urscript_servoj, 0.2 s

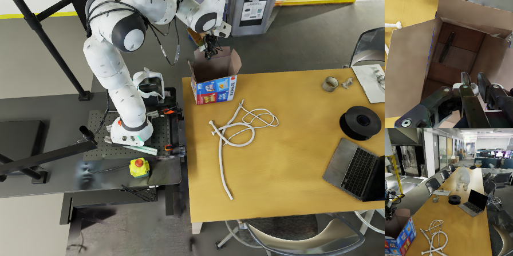R joints 28 -4 12 -132 1 126 14, 374 314 343, -5 -2 -100, -41 91 0, 17. Camera 259 -599 1319, 2 45 -89, 100 -4 -1
servoj([0.4851, -0.0643, 0.2061, -2.3095, 0.0208, 2.2016, 0.2518])
rq_move(205)

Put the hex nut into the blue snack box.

servoj([0.4740, -0.0405, 0.1977, -2.2935, 0.0031, 2.2359, 0.2764])
rq_move(255)
